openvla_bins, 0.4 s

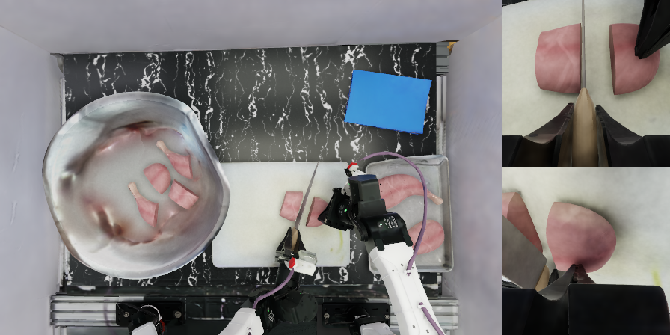R 199 134 797, -28 -6 96, 91 29 29, 0. L 121 187 809, 25 -92 31, 96 28 3, 20. Camera 852, -1 2 -100

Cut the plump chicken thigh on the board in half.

128 128 128 128 128 128 2 128 129 128 128 128 128 0
